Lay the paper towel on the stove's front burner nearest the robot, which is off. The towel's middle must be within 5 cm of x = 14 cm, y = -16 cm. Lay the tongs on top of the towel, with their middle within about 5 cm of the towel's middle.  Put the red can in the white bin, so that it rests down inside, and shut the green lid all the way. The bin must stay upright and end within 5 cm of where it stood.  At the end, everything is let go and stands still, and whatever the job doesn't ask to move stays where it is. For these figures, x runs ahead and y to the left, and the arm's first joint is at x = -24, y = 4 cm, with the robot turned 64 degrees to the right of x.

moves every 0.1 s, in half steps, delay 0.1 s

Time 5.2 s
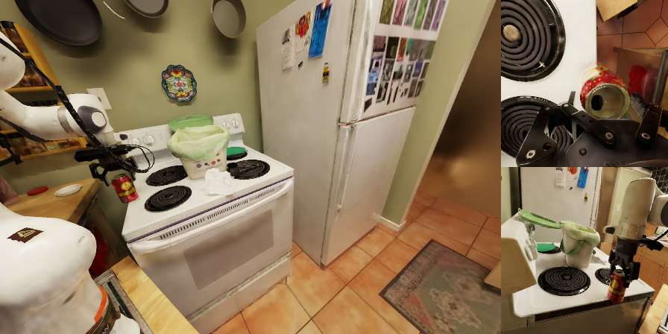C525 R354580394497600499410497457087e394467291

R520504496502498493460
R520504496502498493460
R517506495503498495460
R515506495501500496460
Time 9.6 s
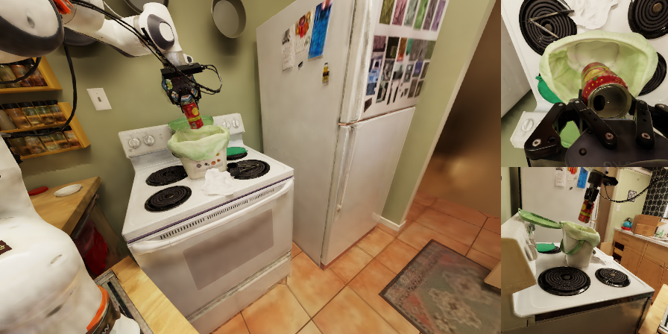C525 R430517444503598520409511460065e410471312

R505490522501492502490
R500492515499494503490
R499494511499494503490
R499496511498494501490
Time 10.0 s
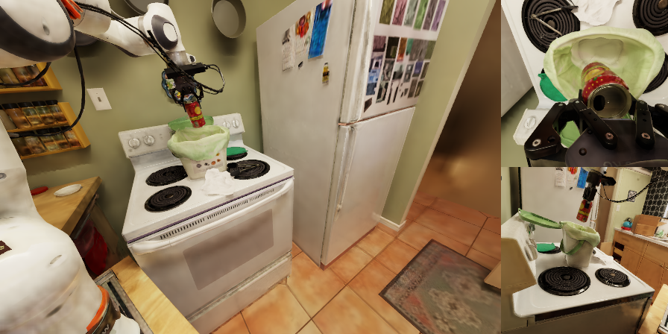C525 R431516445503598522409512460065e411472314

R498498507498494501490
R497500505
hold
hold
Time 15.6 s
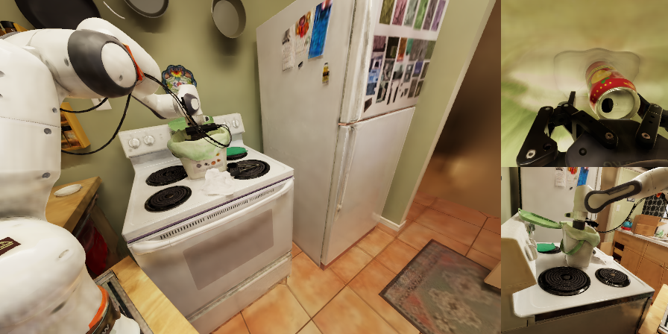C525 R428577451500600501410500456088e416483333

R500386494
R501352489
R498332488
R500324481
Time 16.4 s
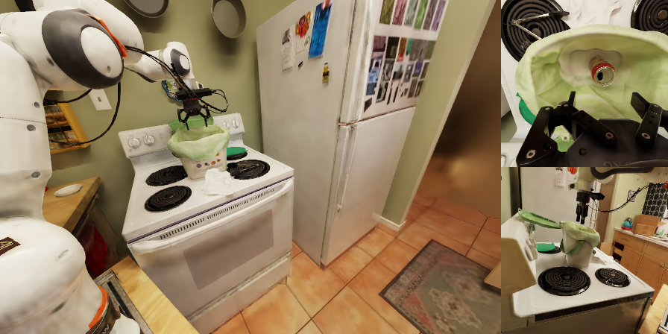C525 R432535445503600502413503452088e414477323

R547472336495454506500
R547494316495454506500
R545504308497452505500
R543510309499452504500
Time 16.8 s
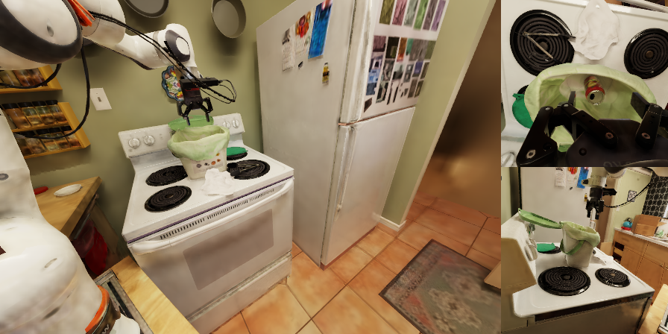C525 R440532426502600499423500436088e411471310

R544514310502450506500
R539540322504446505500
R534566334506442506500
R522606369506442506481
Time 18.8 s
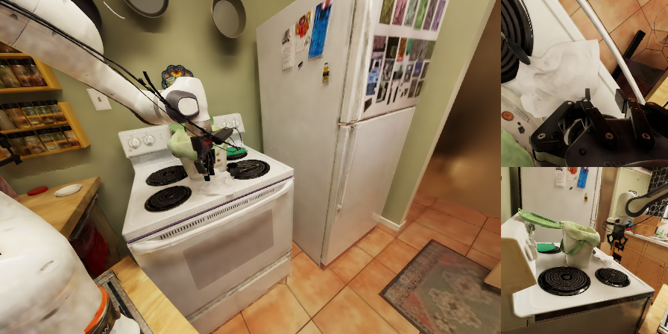C525 R452577388500600499485499401046e404466288

R496498499
R497498499
hold
hold
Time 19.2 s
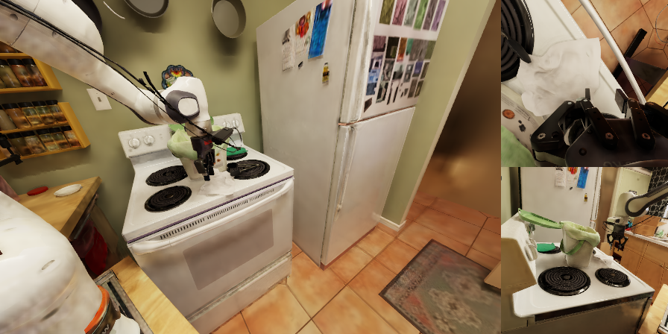C525 R451577388500600500485500401046e404466287

hold
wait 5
R501518502
R499538503
R499566504
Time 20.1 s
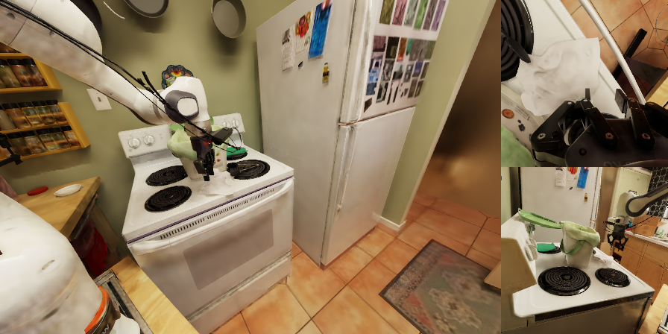C525 R451579388500600500485500401046e405466288

R498588507
R499598509
R499598511
R500584513
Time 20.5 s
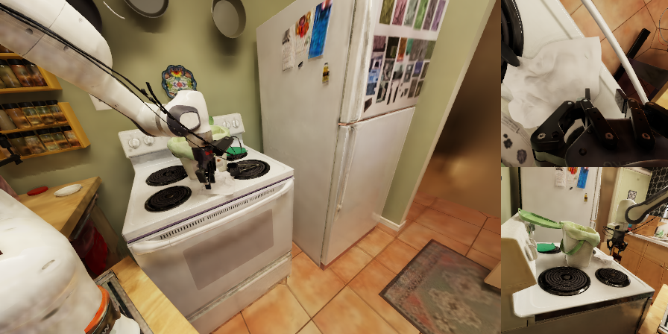C525 R451591387500600501485501401046e407466292

R500568513
R500544513
R499524511
R499512511500498500460
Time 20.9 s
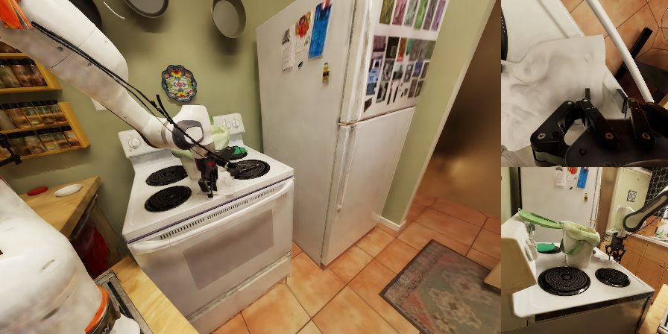C525 R451597387500600500484500401045e409467297

R499506511500498500460
R497506509500498500460
R497506509498498501467
R498508507498500501477
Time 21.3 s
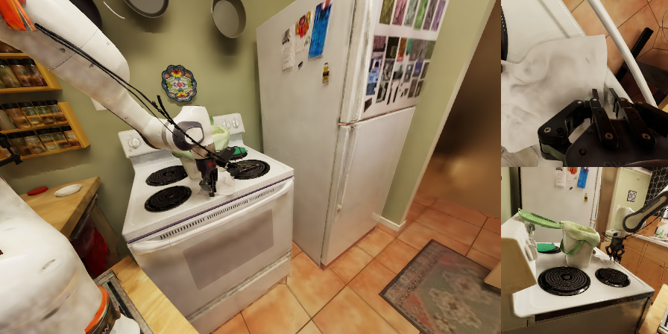C525 R451597388500600500485500401011e409467297

R500506506498500501488
R502504508498500501493
R502502508500500500492
R502500508500500500493
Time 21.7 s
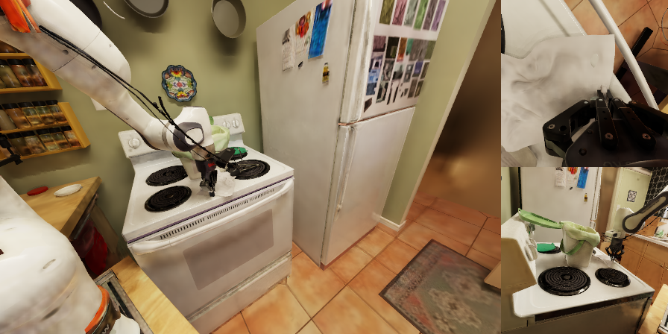C525 R451598388500600500485500401008e410467298

R502498506
hold
hold
hold
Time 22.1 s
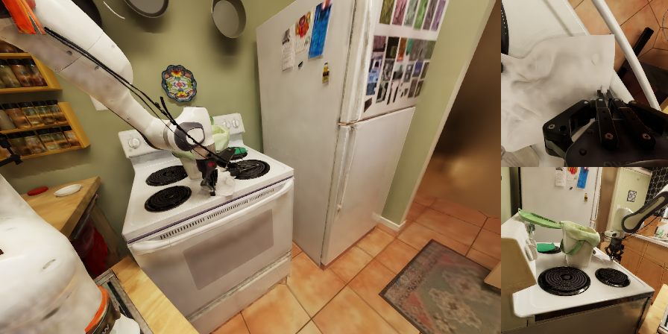C525 R451598389500600500485500401008e410467298

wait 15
R491480499
R483462499500504500493
R469428501500508500492
R458400500502510499492
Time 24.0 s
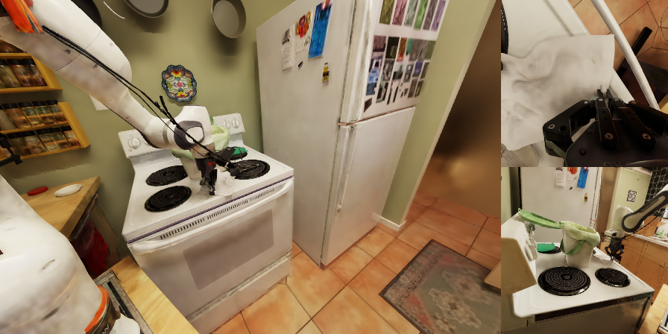C525 R449595389499600499484499401008e408467296

R435376501502512499493
R416364499504516499493
R382390499504518499493
R359422498504518499492
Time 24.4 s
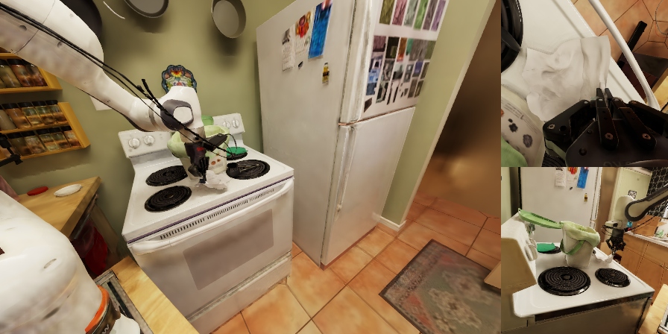C525 R439578390500600499478499403008e402466287

R342468497502518499492
R339504496502516499492
R351530486502516499493
R365542477502516499493
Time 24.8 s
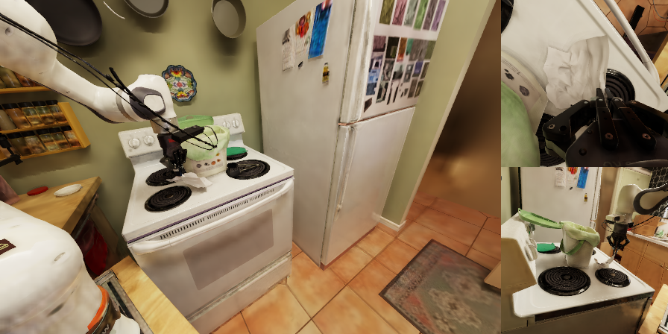C525 R412575390500600498470498405008e397466280

R398550467504514499492
R420554460506510500493
R448558449508508500493
R463562442508506500493
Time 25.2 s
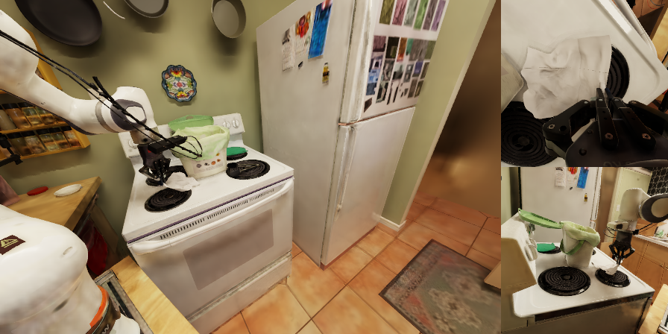C525 R399583384499600496467496406008e395467278

R474562437508504500492
R475562434510504497492
R480552443510502497493
R485540452510502497493
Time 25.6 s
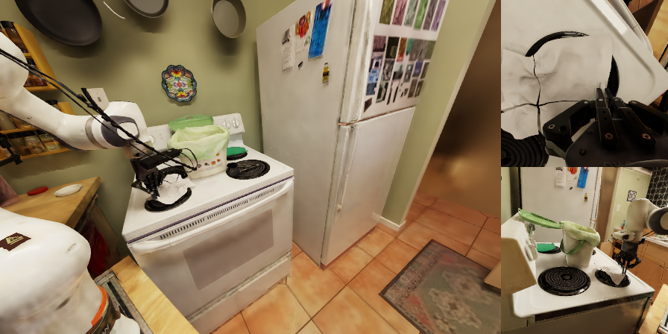C525 R395593375499600496466496406008e394467275

R491522471510502499492
R496508487510502499492
R497500497510502499521
R498498501508502500521
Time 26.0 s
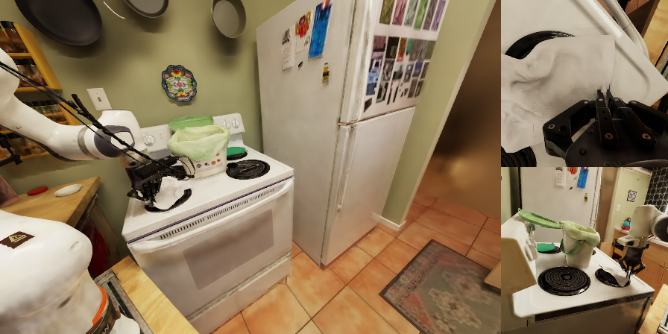C525 R395595372500600496466496406010e394467273

R496498501508502500520
R496498501508502500517
R497498499506502500508
hold
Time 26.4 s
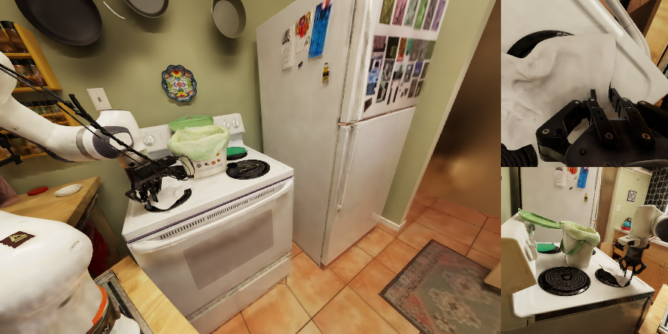C525 R394595373500600499466499406029e394467271

hold
hold
hold
hold
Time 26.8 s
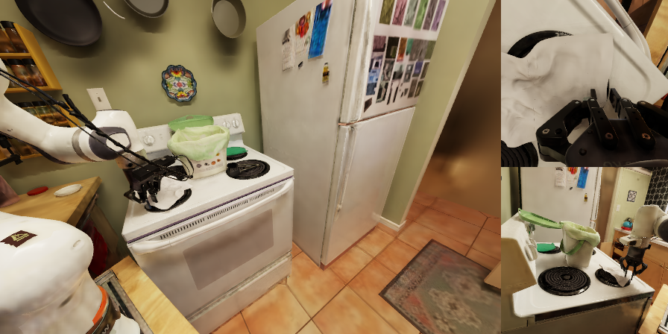C525 R394594372500600500465500406029e394468270

hold
hold
hold
hold
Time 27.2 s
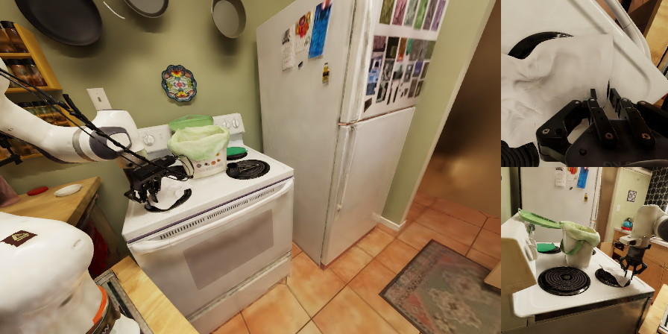C525 R394594372500600500465500406029e394468270

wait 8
R499498504
R499498504
R499498504
hold
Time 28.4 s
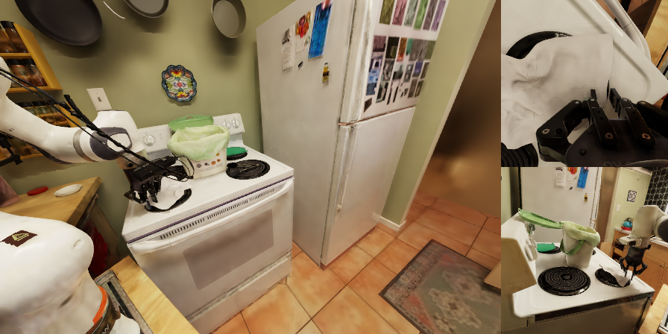C525 R394595372500600500465499406029e394468270

hold
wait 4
R502478499
R502456499
R507416496500514500500
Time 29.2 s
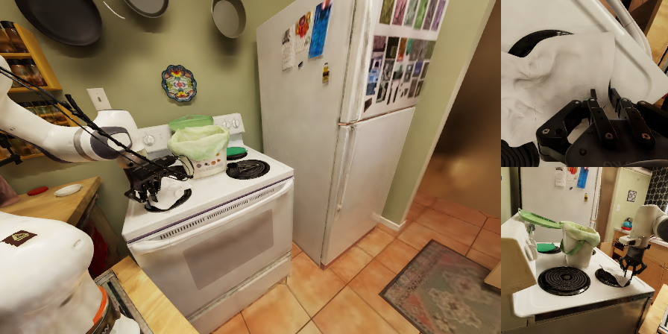C525 R394593373499600500465500406029e394468269

R512380492500528500500
R545374505500550500500
R577380520497566499500
R618416541496574499500
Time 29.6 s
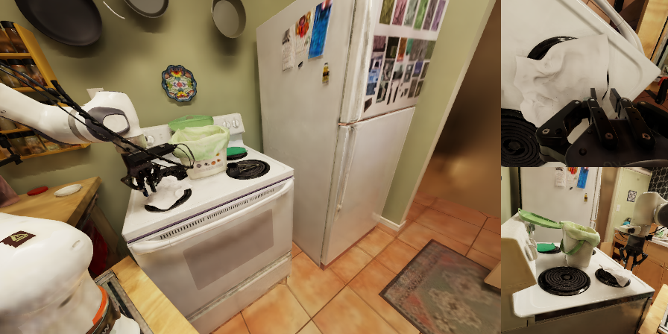C525 R397577376497600501449499414029e393469266

R642450560494578500500
R655476573492578500500
R655490581489578504500
R652498591487576504500
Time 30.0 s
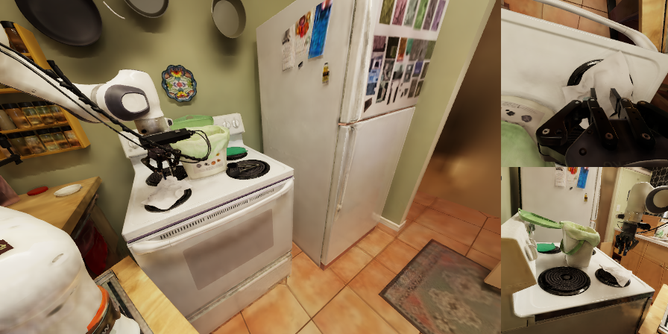C525 R423570387497600503417499444029e394467275

R648500598487576506500
R643504602489576505500
R640506605489576505500
R622508594489578505500
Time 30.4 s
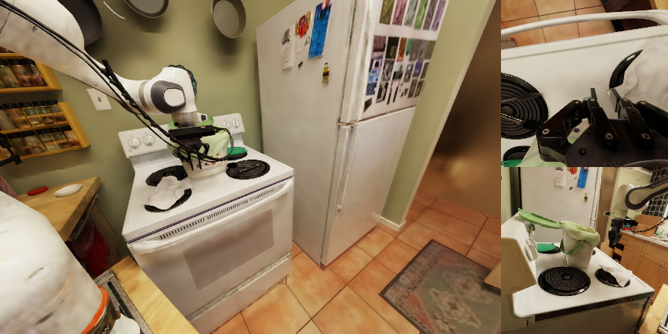C525 R442569399495600503404496474029e403467291

R604510585492580507500
R589512577494582506500
R581510571494582506500
R578510570495582506506
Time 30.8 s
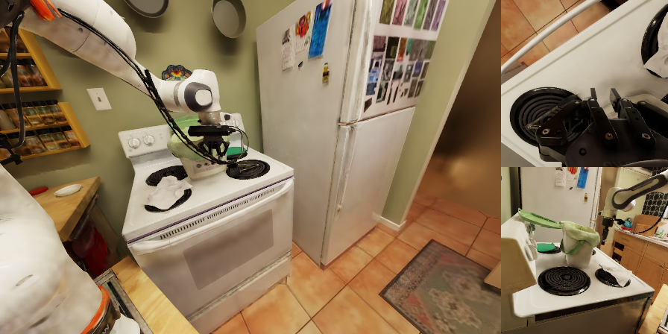C525 R459572413492600505402491519029e414470306

R581512571495582506506
R581516573495582506507
R582518575495584506500
R575520573495578506500
